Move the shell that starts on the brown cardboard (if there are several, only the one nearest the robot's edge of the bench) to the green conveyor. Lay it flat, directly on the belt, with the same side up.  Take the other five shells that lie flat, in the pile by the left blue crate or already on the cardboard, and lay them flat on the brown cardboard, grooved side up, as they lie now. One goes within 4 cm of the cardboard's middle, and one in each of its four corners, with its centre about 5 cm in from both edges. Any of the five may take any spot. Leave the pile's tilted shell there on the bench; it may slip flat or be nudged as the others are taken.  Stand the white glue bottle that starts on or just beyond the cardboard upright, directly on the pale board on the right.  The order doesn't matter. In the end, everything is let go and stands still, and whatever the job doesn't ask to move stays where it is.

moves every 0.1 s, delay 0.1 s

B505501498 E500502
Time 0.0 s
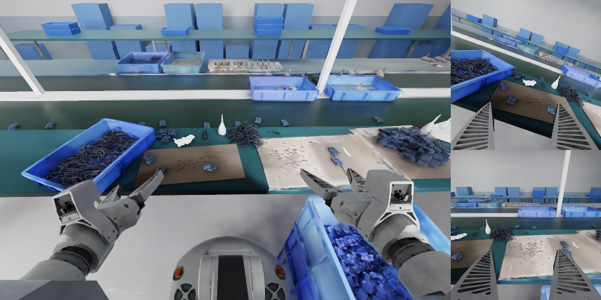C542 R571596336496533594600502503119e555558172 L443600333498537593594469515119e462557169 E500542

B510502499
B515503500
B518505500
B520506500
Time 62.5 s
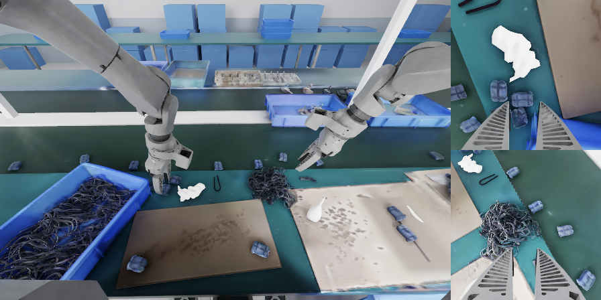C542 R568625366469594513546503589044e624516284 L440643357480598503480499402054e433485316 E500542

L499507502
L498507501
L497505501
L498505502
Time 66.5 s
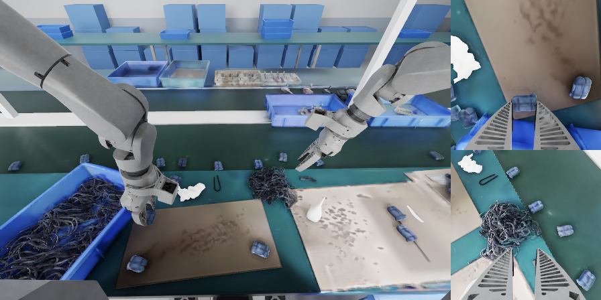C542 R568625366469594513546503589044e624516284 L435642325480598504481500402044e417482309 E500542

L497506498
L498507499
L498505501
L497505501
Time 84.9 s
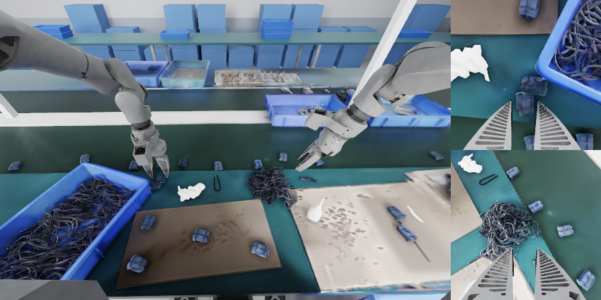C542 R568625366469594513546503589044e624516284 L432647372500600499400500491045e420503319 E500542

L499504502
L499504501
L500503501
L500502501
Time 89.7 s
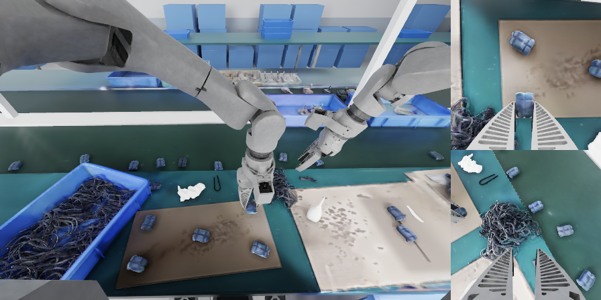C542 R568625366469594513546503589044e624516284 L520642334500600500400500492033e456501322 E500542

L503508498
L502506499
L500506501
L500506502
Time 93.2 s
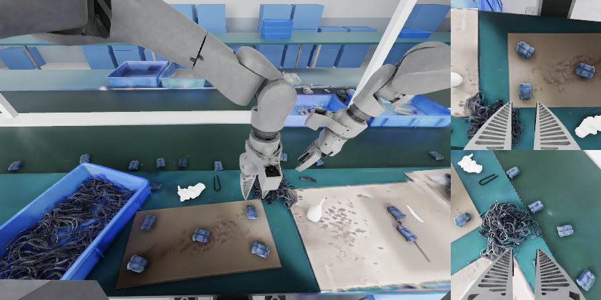C542 R568625366469594513546503589044e624516284 L521626334500600500400500491045e452491319 E500542

hold
hold
hold
hold
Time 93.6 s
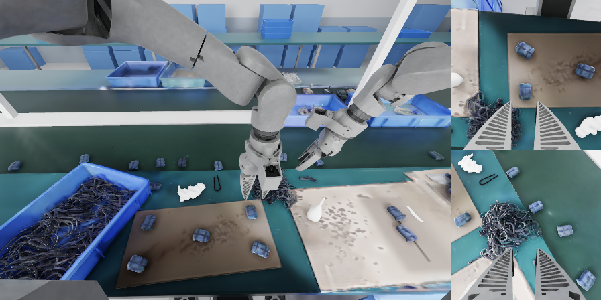C542 R568625366469594513546503589044e624516284 L521626333500600500400500491045e452491319 E500542

hold
hold
hold
hold
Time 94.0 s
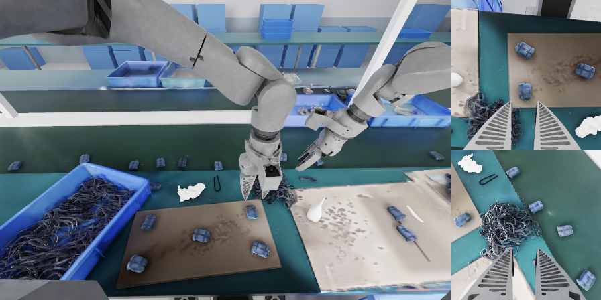C542 R568625366469594513546503589044e624516284 L521626333500600500400500491045e452491319 E500542

done
